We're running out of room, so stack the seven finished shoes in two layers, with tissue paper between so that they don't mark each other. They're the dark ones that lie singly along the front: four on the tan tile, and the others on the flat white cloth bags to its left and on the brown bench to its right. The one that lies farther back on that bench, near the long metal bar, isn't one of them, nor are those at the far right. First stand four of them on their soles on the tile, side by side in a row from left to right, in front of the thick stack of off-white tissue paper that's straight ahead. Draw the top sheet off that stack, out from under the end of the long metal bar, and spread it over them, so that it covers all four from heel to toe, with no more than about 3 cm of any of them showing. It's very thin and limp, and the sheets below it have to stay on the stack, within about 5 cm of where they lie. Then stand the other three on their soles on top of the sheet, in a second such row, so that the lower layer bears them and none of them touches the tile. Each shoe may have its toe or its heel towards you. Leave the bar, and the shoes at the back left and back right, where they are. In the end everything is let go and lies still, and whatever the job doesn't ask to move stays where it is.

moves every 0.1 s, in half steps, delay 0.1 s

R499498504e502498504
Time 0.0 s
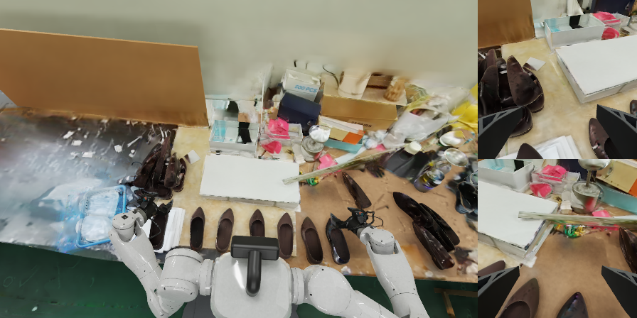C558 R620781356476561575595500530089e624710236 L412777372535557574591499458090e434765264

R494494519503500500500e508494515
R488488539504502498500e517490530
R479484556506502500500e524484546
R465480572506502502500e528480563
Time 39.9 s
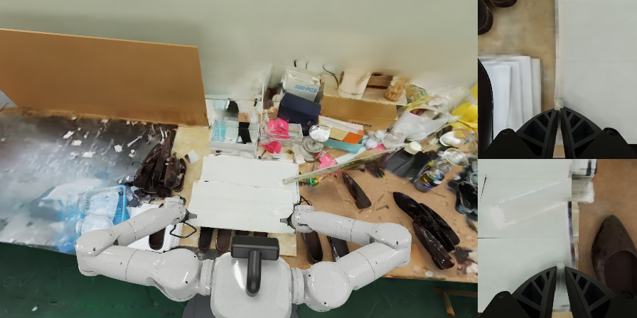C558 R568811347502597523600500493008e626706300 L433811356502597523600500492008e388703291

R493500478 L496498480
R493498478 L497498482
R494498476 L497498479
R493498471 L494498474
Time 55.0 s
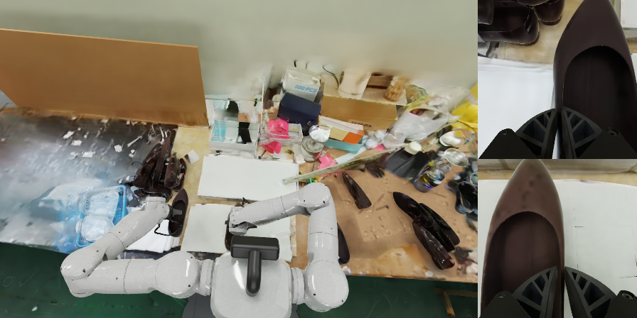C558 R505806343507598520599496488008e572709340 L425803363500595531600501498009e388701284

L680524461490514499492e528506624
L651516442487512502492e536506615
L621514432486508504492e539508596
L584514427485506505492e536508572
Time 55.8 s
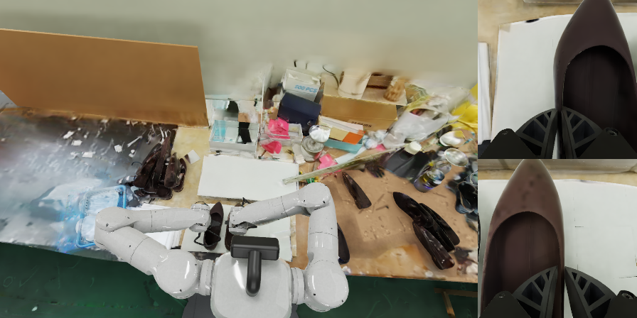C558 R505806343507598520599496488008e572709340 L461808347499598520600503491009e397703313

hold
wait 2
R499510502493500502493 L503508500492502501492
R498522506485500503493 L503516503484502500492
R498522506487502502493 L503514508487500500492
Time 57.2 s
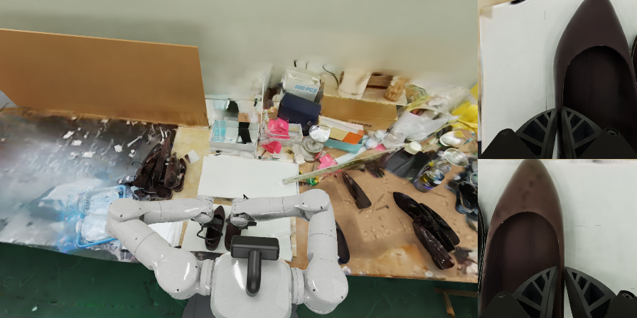C558 R504816345504600505599496488014e574719337 L462816349498600504599502490017e403705321

R500502497500500500510e503510497 L498502499500500500514
Re503510497
R500502494 L498502496
L498502496
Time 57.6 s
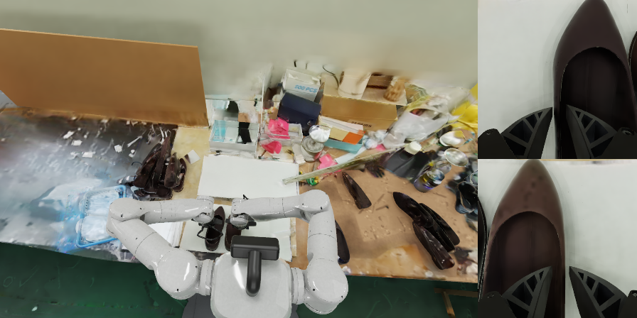C558 R504816345504600505599496488020e574720337 L462816349498600504599502490025e403705321

hold
R497460500 L500456500500500500508
R497420500 L501410498500500500508
R494398508502500501520 L505384510503500500528
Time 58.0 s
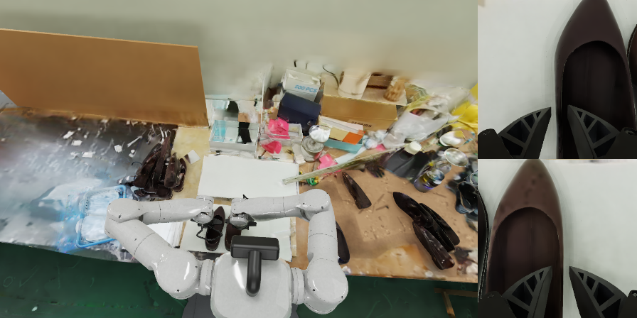C558 R504809344505600504599496488020e575717338 L462808347497600502599503490032e401703319

R496398505502500501520 L505382512504500498524
R496438505502500501512 L502428513504502498514
R497480503 L501472511
L499496502
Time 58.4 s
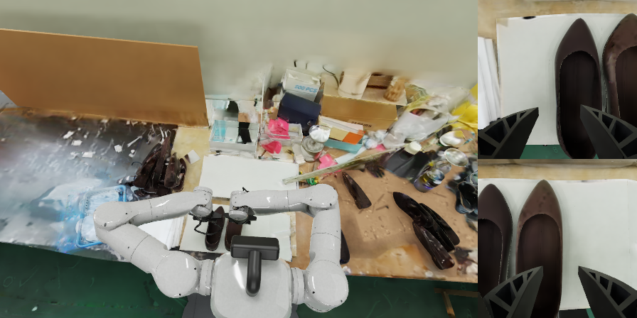C558 R503796345504600505599497488039e577710339 L463794348498600504599502489055e398698315

hold
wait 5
R505502507e500498500
R516512521506502500500e506494500
R535524543513502498500e515486497
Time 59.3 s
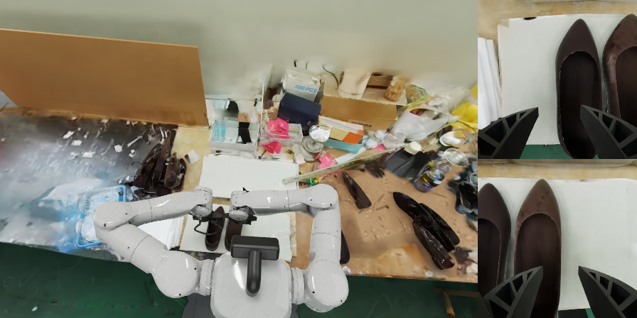C558 R505798347504600507599497488039e578709338 L463793348498600504599502489055e398697315

R558534565517502496500e524480497
R580540582520504496500e532472493
R604544594524504494500e540468490
R627542600525502492500e546464486
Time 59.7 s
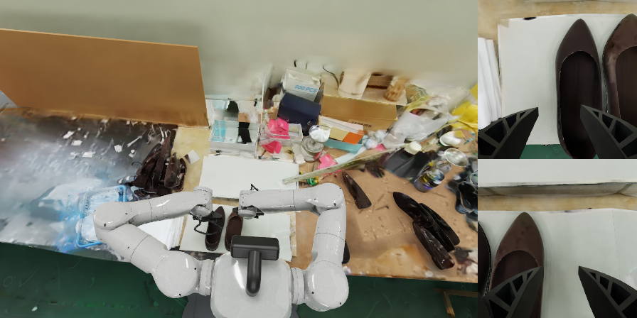C558 R521806364507597522599496486039e585704337 L463793348498600504599502489055e398697315

R650540601525500490500e550460482
R671532598523498488500e554458477
R688526584520496488500e559456471
R703520567518496489500e561456465
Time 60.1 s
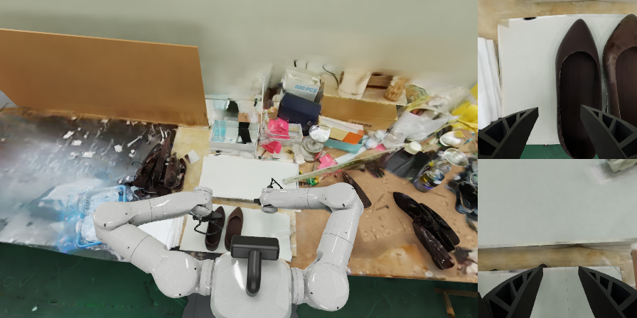C558 R554812382511592538599493489039e596696331 L463793348498600504599502489055e398697315

R712514541512494489500e561458460
R714510514508494491500e560460454
R710508487502494491500e558462450
R702508457495494493500e557468446
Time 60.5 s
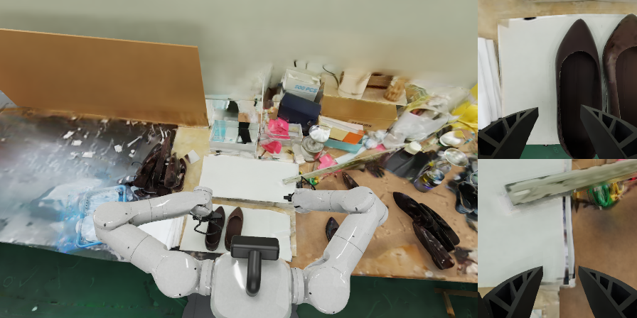C558 R590814385513589543599489494039e606689324 L463793348498600504599502489055e398697315

R686508430493494496500e554472443
R667510409489496501500e549476442
R646512390485498503500e544482443
R624512382482498506500e538486446
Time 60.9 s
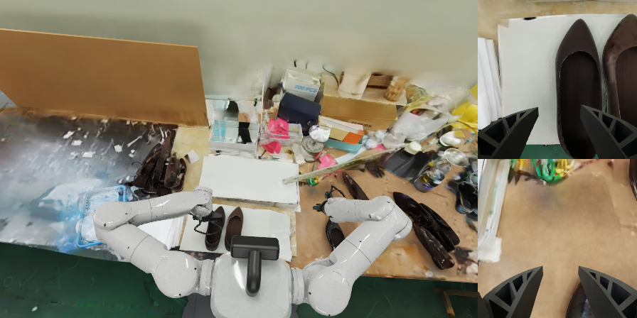C558 R625817365509593536599490501039e616684312 L463793348498600504599502489055e398697315

R598514376482500509500e533490449
R578512380482502509500e529494454
R556510390484502510500e524496460
R540508410487502510500e517498467
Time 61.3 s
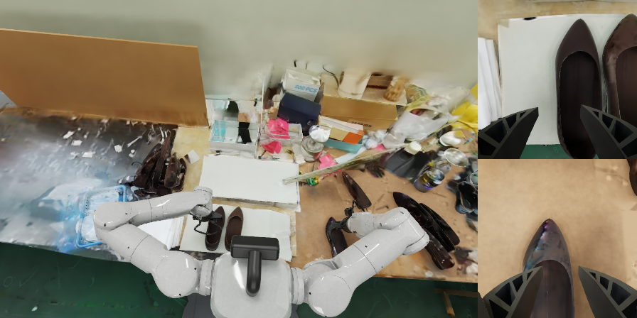C558 R637819344503597525600496502039e621683304 L463793348498600504599502489055e398697315

R527506431491500508500e512500476
R515502460495500503500e507500485
R509500487e502500494
hold
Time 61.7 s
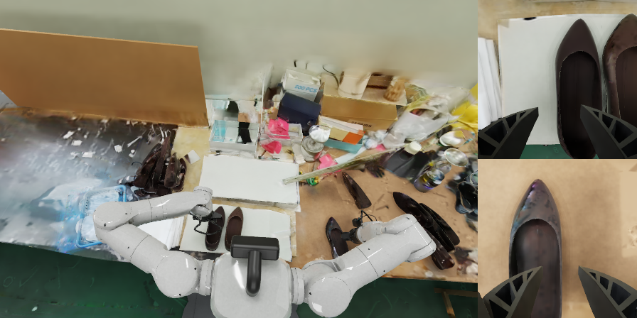C558 R641820335500598521600500502039e624684301 L463793348498600504599502489055e398697315

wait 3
R505520504500500500495
R508542506500498500495
R505550504
R502546504
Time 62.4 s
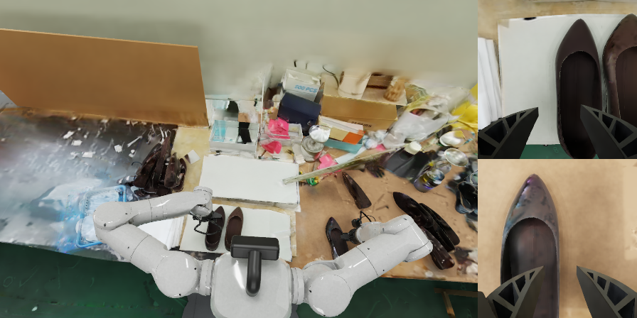C558 R642828335500598520600500503035e624690302 L463793348498600504599502489055e398697315

R499542504
R499540504
R499524504502500501465
R499508504502500501465
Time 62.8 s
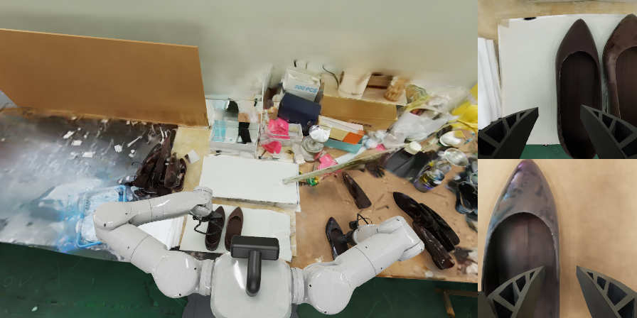C558 R642834335500598520600500503021e624695303 L463793348498600504599502489055e398697315

R499500504500500500479
R500500503500500500493
R500500503500500500493
R500500503500500500493
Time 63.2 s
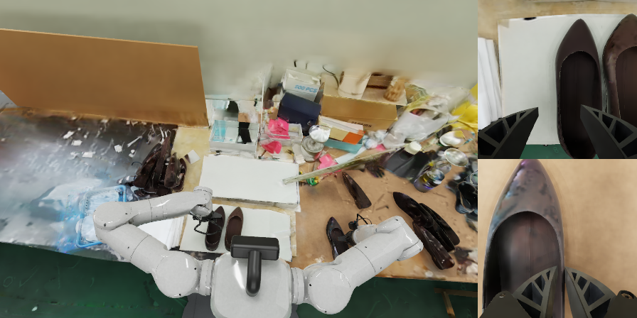C558 R641834335499598520600500503008e624693302 L463793348498600504599502489055e398697315

R499456502
R494414500
R484394500504502498493
R477396491
R472394489503500500493
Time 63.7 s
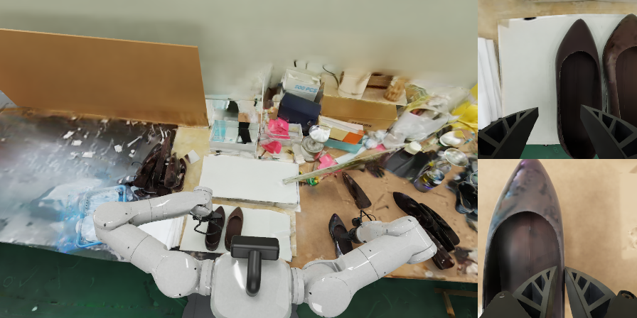C558 R638813335501598522600499502008e622677298 L463793348498600504599502489055e398697315

R477394491503500497493
R484436494
R494478498
hold
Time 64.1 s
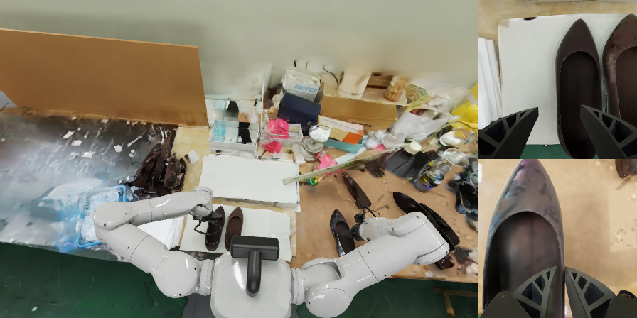C558 R636803334502597522600498502008e618666296 L463793348498600504599502489055e398697315

hold
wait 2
R498500506e499500502
R492500519504498498493e496502507
R482500540507496495493e493502518
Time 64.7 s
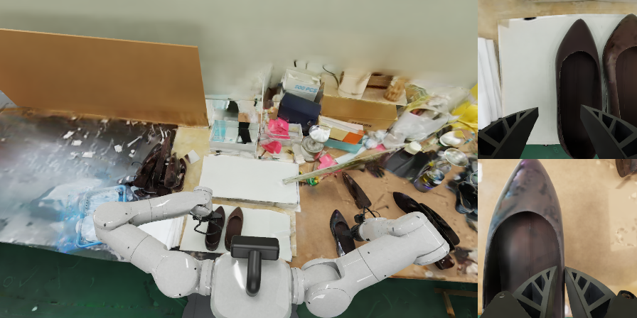C558 R636802335502597524600497502008e618666297 L463793348498600504599502489055e398697315

R466502558508496494493e489504525
R451504573511496493493e487508534
R434506583514496493493e483510541
R419508586512496495493e480514546
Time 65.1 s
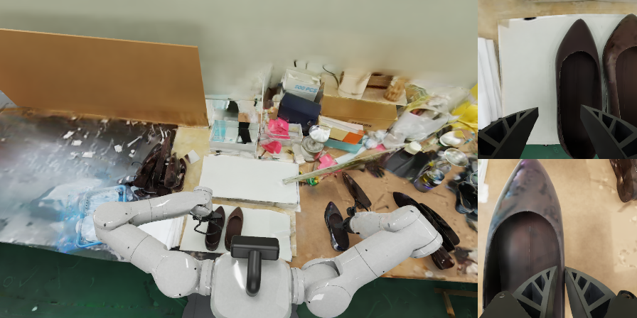C558 R626803351508594532600490503008e615668304 L463793348498600504599502489055e398697315

R399510585514496496493e476518550
R383512579513498498493e473524553
R365516566510498501493e472528555
R352516553509500502493e469534555
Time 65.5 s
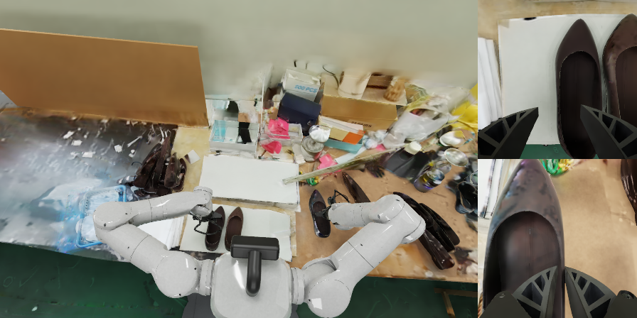C558 R607805365511591539599488502008e610672313 L463793348498600504599502489055e398697315

R341518533505502504493e467540554
R335518512502504507493e467544551
R332516494498504509493e467548548
R336512473495506509493e465550544
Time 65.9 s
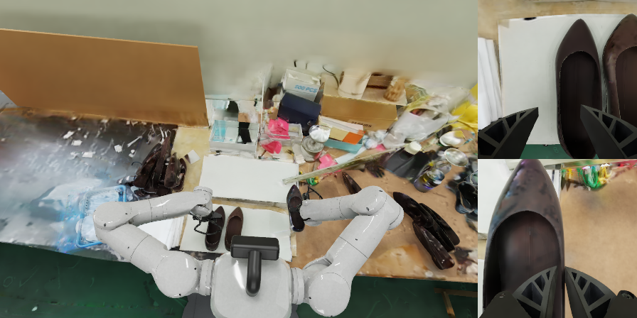C558 R573809367511591540599490496008e603682324 L463793348498600504599502489055e398697315

R341506459492506509493e466552540
R349502443488506511493e467552535
R363496436487506510493e470550529
R380492432485506508493e471548525
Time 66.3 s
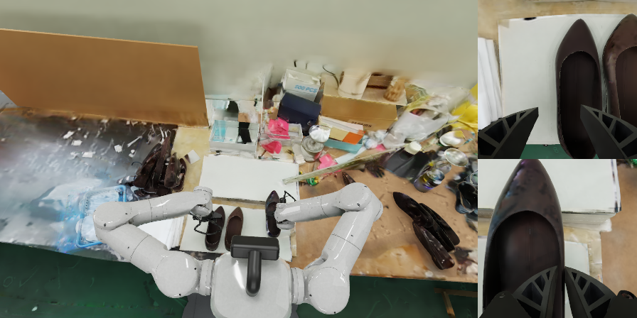C558 R549809358509594533599494491008e598690330 L463793348498600504599502489055e398697315

R395488432485504508493e473544519
R413484436486504507493e478536513
R430484446488504505493e482530511
R449486462490502505493e488522508
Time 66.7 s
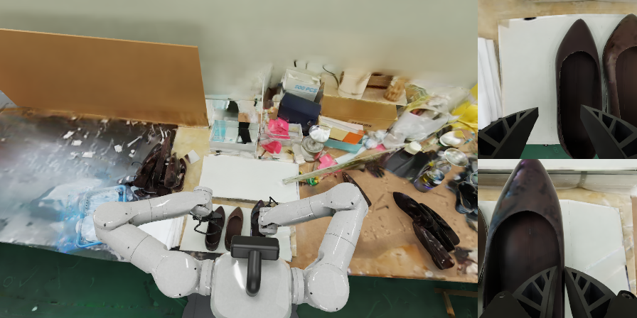C558 R531806344506597522599497487008e593698333 L463793348498600504599502489055e398697315

R470492477495500503493e495514503
R487496491e499506502
R494498498
hold
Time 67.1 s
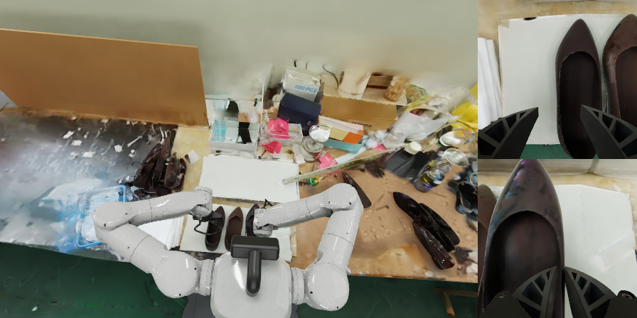C558 R528805342505598521599497487008e592700334 L463793348498600504599502489055e398697315

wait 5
R499514502490500502493
R496528505482500503493
R497536513480502504493
R495536515480502504493e508540494
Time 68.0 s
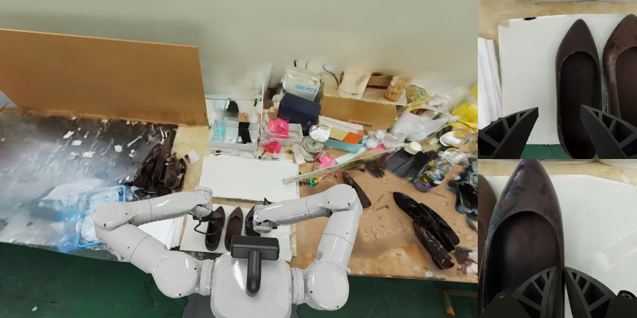C558 R527810342503599510599498489008e592703334 L463793348498600504599502489055e398697315

R497536510487502502493e506544492
R499534507
R500520503500500500514
R500508503502500501513
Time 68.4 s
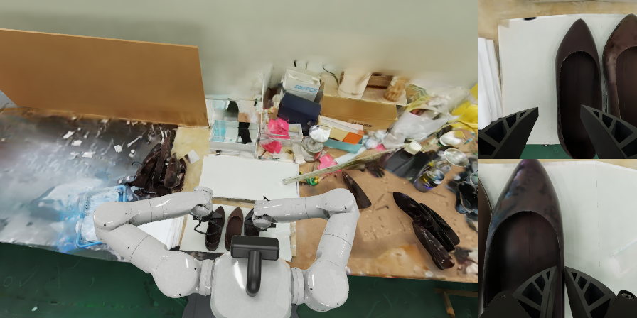C558 R526816343502600505599498488010e592709333 L463793348498600504599502489055e398697315

R502502501500500500510
hold
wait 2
R502456501500500500509
R500410500500500500509
